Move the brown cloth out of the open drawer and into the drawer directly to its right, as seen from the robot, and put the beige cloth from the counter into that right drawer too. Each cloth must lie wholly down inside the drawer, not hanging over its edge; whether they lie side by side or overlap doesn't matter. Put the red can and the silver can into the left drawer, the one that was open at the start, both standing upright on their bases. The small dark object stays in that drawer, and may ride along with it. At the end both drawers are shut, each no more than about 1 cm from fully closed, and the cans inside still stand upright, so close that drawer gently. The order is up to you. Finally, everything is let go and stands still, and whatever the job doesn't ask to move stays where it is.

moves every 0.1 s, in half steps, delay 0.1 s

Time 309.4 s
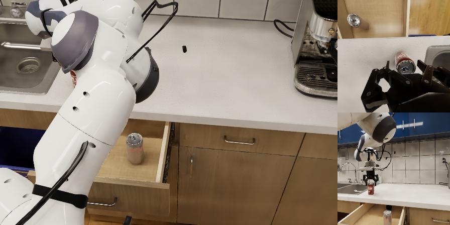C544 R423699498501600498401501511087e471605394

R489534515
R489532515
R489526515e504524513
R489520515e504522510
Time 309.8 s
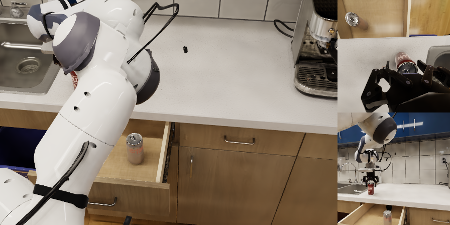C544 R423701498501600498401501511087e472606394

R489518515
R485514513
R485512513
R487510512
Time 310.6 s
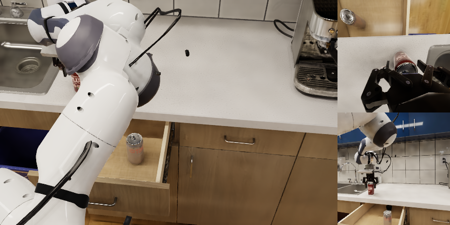C544 R422704500500600499401500511087e472608395

hold
hold
R502498496
R502498496
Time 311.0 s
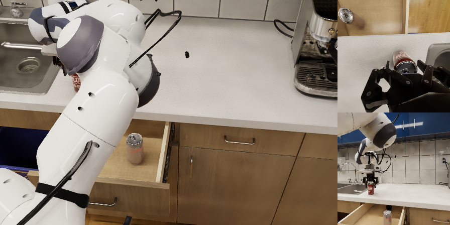C544 R421704501500600499401500511087e472609396

R504498496
R504500496
R504500496
R504500496
R504500496
R503498497
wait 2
R501498499500498500460
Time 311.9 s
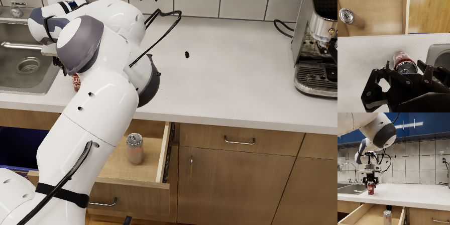C544 R422704500500600499401500511087e472609396

R501498499500498500460
R501498499500498500460
R501498499500498500460
R501498499500500500460
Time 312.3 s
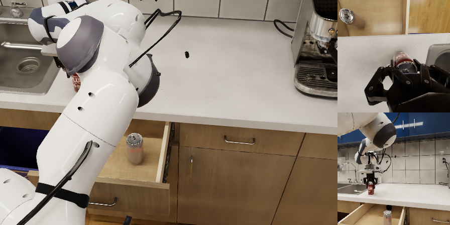C544 R422704500500600499401500511062e472609396

R501498499501500501460
R500498500501500501460
R500498500501500501460
hold
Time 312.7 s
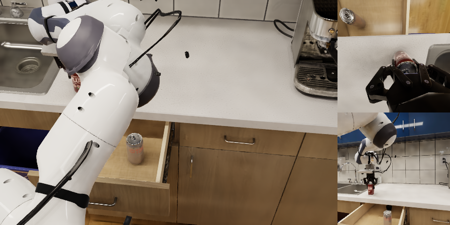C544 R422704500500600499401500511058e472609396

hold
hold
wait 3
R499470490
R503440479
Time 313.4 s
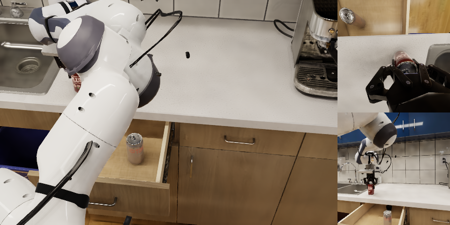C544 R422703500500600499401500511058e472608395

R512440451
R524452422
R532470398
R527488414
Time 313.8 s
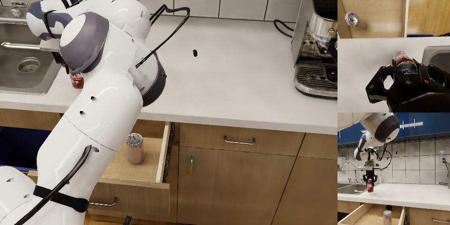C544 R423696496498600501400498509058e476604390

R524496413
R522500410499506499490
R522500402499506499490
R520498420500506497490
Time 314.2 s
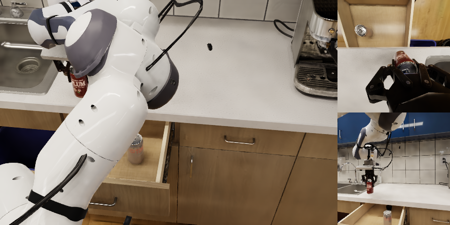C544 R427696482499600500400499508058e482597381

R521496419500508497490
R521496416500508497490e520460433
R523496406499508499490e522460423
R521496427500508500490
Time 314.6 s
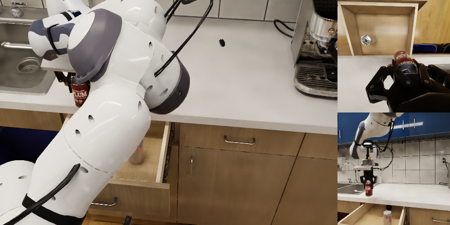C544 R430696470500600499400500507058e486592372

R520520439501508499490
R517542447501508499490
R514558447501506499490
R510574467503506497490
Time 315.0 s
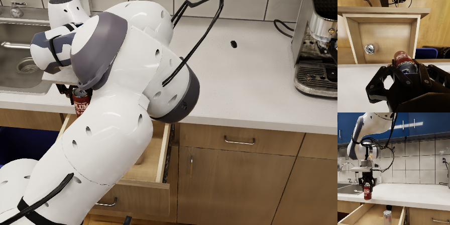C544 R433699461499600498400499508058e489590366

R509586486504506499490
R507594502504506499490
R502574511503506500490
R493576517503506500490
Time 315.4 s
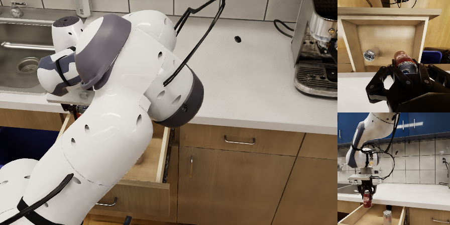C544 R435712456500600499400500508058e490591366

R490580519503506500490
R492594521503508500490
R492578521501508501490
R492576524500508503490
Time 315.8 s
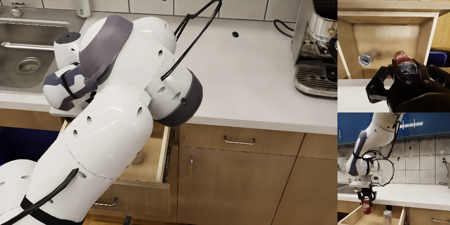C544 R435723455501600499400501508058e490595371

R493568528501506501490
R494566529501506501490
R496562528501506501490
R494548527501506501490
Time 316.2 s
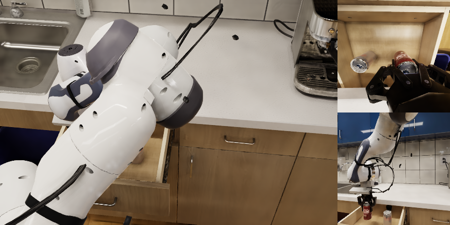C544 R435731454501600499400501508058e491600375

R494542527503508500490
R496538525503508500490
R496536525503506500490e504536526
R497530524503506500490
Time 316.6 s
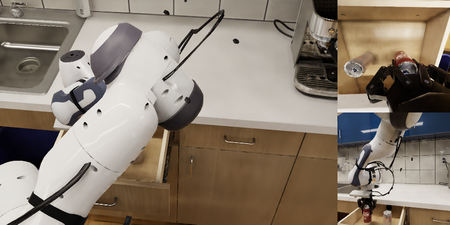C544 R434737455500600499400500508058e492603377

R497530524503506500490
R497532524503506500490
R497534524503506500490
R496534522503506500490
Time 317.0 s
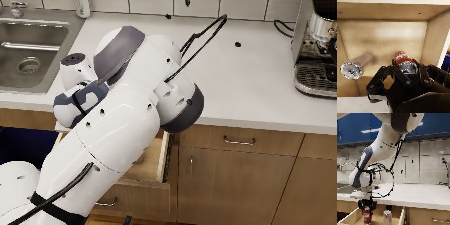C544 R434739455500600499400500508058e492605378

R496528522501508499490
R496522522501508499490
R497518524501506499490
R499516523501506499490
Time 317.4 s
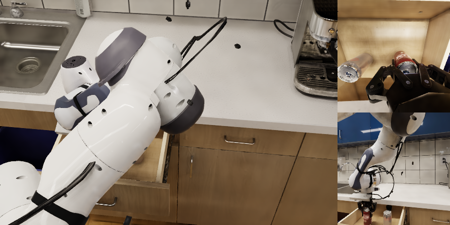C544 R434740455500600499400500508058e492607379

R500516521501506499490
R499514517
R498510513
R498506507
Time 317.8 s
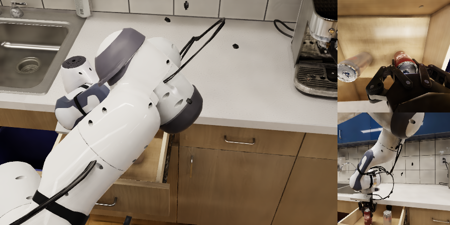C544 R434742457500600500401500510058e492608381

hold
hold
R502498496
R502498496
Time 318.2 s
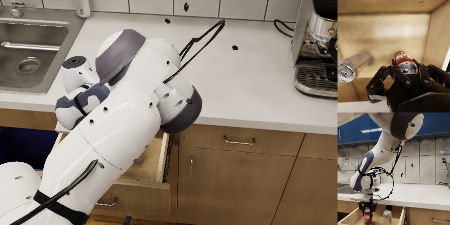C544 R434743458500600500401500511058e492609382

R502498496
R502498496
R502498496
R502498496
R502498496
R502498496
R502498496
R502498496
R502498496
R502498496
R502498496
R502498496
R502498496
R502498496500500500520
R502498496500500500520
R502498496500500500520
R501498499500500500514
